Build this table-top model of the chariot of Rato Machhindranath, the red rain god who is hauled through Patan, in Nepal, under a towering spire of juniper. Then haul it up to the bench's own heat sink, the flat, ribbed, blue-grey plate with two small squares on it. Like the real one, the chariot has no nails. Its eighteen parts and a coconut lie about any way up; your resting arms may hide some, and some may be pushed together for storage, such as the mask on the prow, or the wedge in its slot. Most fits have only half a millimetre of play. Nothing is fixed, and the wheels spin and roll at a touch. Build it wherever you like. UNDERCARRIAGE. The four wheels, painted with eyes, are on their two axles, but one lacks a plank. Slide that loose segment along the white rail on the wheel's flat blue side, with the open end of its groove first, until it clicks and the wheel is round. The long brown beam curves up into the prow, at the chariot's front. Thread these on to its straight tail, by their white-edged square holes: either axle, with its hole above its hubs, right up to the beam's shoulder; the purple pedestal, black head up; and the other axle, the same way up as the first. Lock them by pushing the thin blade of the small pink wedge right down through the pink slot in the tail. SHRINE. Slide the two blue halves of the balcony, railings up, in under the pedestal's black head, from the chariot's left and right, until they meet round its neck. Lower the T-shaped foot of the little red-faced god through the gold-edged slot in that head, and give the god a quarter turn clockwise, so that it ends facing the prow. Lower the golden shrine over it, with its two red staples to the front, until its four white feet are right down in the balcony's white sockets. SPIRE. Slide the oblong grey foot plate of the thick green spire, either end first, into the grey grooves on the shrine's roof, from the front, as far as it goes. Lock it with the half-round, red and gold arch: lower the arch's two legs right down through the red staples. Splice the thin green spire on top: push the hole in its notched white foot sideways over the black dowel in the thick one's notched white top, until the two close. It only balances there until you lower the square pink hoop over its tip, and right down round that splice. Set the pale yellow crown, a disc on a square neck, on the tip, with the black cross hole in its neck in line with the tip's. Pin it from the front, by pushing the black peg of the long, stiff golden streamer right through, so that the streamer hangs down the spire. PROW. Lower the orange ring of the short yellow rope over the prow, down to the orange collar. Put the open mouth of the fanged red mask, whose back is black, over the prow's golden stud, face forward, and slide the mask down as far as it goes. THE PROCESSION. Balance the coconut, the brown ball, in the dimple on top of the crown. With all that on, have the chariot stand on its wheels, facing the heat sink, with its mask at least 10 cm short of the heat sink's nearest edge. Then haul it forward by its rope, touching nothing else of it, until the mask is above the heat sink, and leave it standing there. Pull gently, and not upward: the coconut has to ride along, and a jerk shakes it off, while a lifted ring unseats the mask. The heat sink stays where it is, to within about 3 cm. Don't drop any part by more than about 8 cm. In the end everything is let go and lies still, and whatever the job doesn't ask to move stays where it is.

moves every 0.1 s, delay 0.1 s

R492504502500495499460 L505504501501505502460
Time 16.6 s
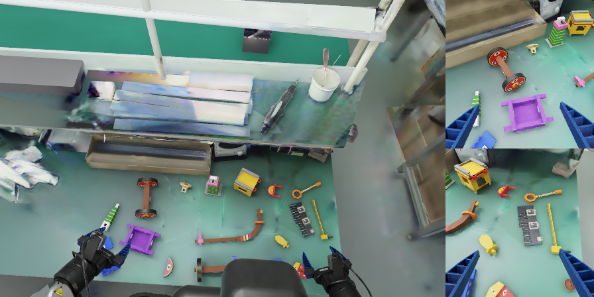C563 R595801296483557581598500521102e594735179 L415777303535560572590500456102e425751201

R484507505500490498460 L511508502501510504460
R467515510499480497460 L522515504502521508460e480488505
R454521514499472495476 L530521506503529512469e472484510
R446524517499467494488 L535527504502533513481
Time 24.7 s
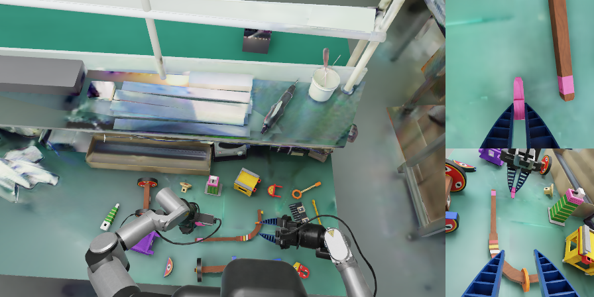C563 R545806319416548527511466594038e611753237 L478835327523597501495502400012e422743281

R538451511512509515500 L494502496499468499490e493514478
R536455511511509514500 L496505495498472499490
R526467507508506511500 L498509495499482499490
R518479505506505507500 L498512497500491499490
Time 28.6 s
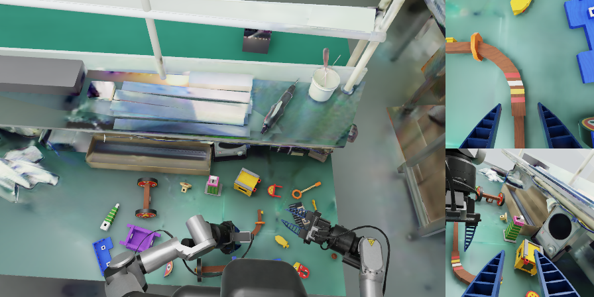C563 R562782325413518546533454582038e611753229 L525830311552585511504511401046e433759270

L502504503501500500492
L505509504501500500492
L509514503501500500495
L511516503
L509514502
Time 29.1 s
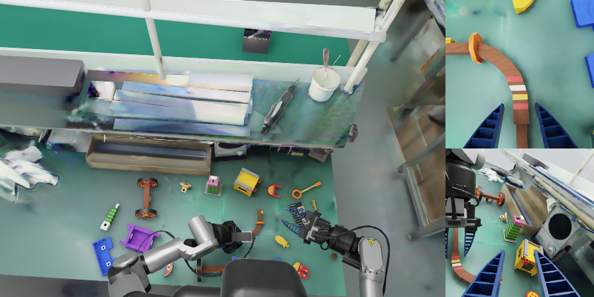C563 R562782325413518546533454582038e611753229 L527834313552584512504512401039e436760270

L506510502
L503505501
hold
hold
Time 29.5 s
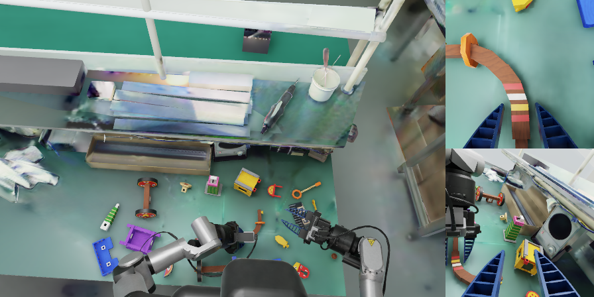C563 R562782325413518546533454582038e611753229 L529838313552584512504512401039e439761270

hold
L500500501500500500470
L500500501500500500470
L500500500500500500481
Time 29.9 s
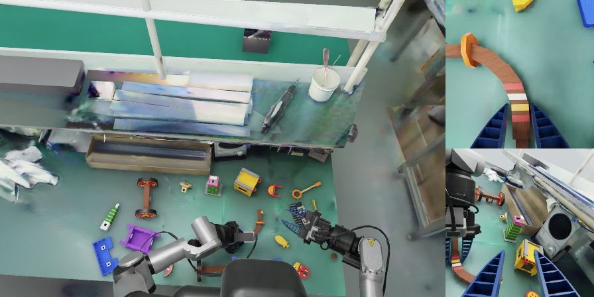C563 R562782325413518546533454582038e611753229 L529838313552584512504512401024e439761270

L500500500500500500489
L500500500500500500489
L500500500500500500489
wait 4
R492498500 L500493500
R483496500 L500486500
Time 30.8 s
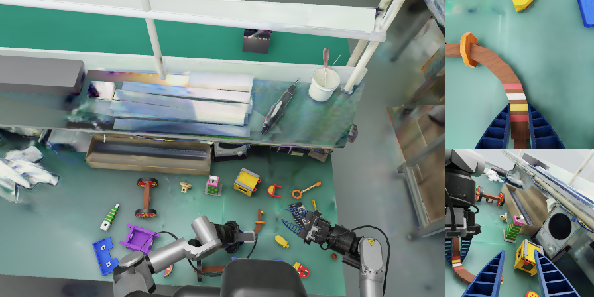C563 R561782325413518546534454582038e611754228 L529837313552585512504512401020e438761271

R464491499 L491476500498499499490
R450487499 L481471499496497498490
R439483498 L462475495490494497490
R436482499 L448481490485491496490
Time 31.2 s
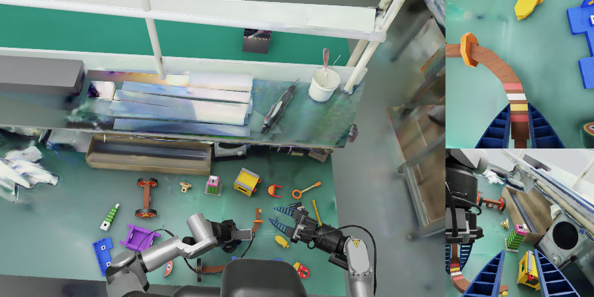C563 R547778325413519546534454582038e608755227 L524828311554584509506506400020e432758270

R438482498 L436483490480488495490
R441481498 L436481488477486493490e457481476
R456485499 L437477489474484493490e464481476
R469488499 L441473488471483492490
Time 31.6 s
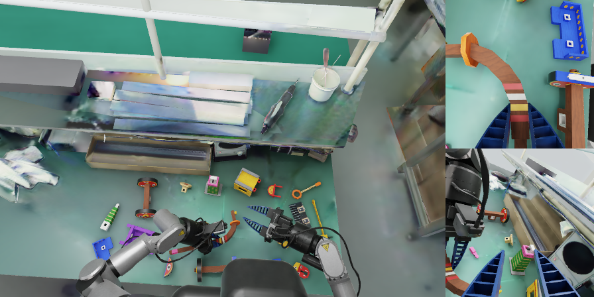C563 R522772324413519546533454582038e604758227 L498819304564577491524469408020e414750263

R486494500 L449468493470482492490
R494496500 L457465496470482492490
L471462500469482491490
L479461503469481491490
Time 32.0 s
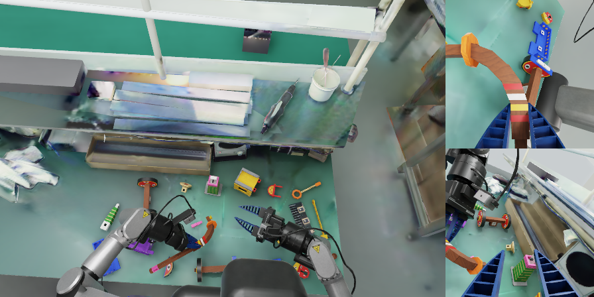C563 R519771324413518545533454582038e603759228 L483806301576562479535434434020e406743259

L493458509469482491490
L502457512469482491490e495487510
L516456518470483491490e498489513
L522459520469483492490
